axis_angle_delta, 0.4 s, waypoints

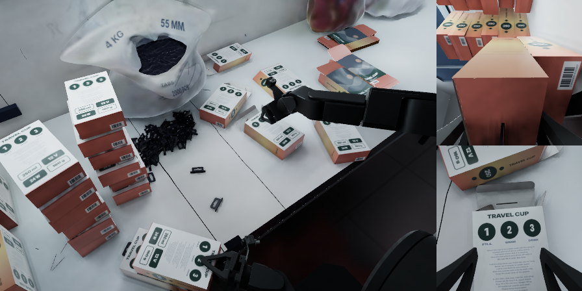R 607 -196 112, 59 3 -81, 4 -100 0, 67. L 306 278 82, 79 62 0, 1 0 -100, 59. Camera 77 399 832, 54 -37 -75, -58 -82 -1

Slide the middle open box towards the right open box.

right position: -1.9 -0.6 -5.7; rotation: -0.13 0.78 -0.61 1.2; gripper: 5.5
left position: -0.8 -0.6 0.0; rotation: -0.50 -0.84 0.22 0.1; gripper: 6.8
